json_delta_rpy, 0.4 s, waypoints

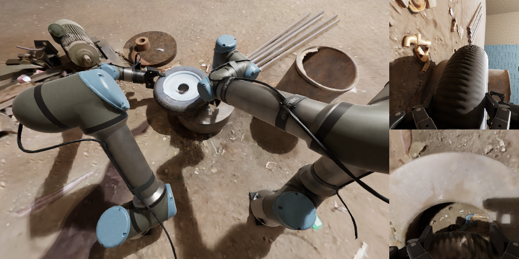R 554 -113 142, -1 0 -100, -91 42 1, 88. L 717 172 134, 7 -93 -35, 3 -35 94, 78. Camera 63 28 772, 44 -2 -90, -7 -100 -1

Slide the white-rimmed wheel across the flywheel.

{"right": {"position": {"x": -0.1, "y": -0.5, "z": -0.8}, "rotation": {"roll": 0.4, "pitch": -0.2, "yaw": -0.4}}, "left": {"position": {"x": 1.4, "y": 4.8, "z": -0.1}, "rotation": {"roll": 0.0, "pitch": 0.1, "yaw": 0.4}, "grip": 0.73}}
